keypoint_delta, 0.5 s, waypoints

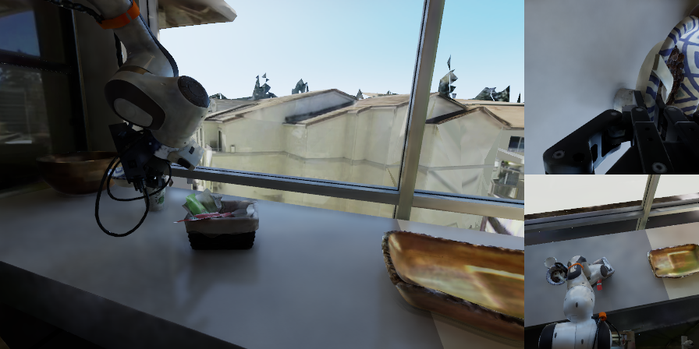R -319 180 684, -56 65 52, -45 -76 47, 11. Camera 333, 1 22 97, 100 -2 0

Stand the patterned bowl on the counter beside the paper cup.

R388571525503509489494504491
